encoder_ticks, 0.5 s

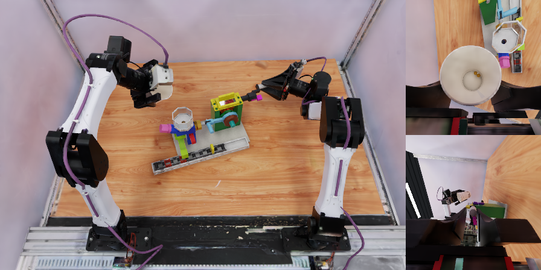R joints -6 137 80 63 -69 94, 512 -185 149, 44 90 4, 6 1 -100, 25. L joints -6 105 105 -65 31 76, 420 200 226, 31 -55 -78, -95 -11 -30, 75. Camera -179 3 955, 51 4 -86, 1 -100 -4
1979,3603,2962,2765,1259,3112,25,1974,3240,3245,1313,2398,2910,75

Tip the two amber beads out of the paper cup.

1979,3603,2962,2765,1259,3112,24,1932,3229,3235,1274,2390,3002,69
